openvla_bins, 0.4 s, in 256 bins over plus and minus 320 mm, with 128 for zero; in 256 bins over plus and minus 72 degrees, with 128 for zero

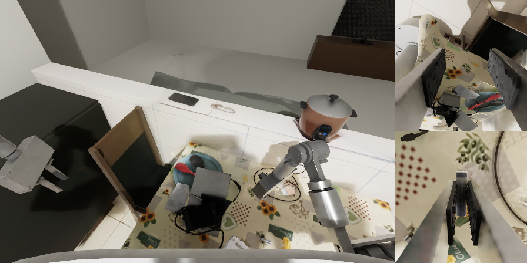R 282 266 816, -7 63 78, 83 -39 39, 9. L -505 190 692, 30 67 68, -12 -68 73, 42. Base. Camera 850, -1 -73 -68

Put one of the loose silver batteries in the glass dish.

128 128 128 128 128 128 0 128 128 128 128 128 128 115 128 129 131
